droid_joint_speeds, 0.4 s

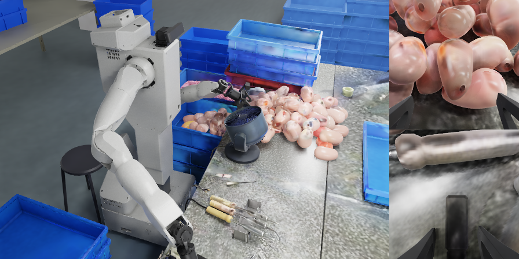R joints -59 -77 81 54 -105 -39 -9, 578 -843 14, 43 -27 -86, -54 -84 0, 45. L joints -10 21 -4 -134 51 54 -54, 499 285 121, 82 23 -53, 25 -97 -4, 89. Camera 805 -1510 1166, -28 78 -56, 94 34 0

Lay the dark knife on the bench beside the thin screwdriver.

[0.00, 0.00, 0.00, 0.00, 0.00, 0.02, 0.02, 0.88, 0.00, 0.00, 0.00, 0.00, 0.00, 0.00, 0.00, 0.00]
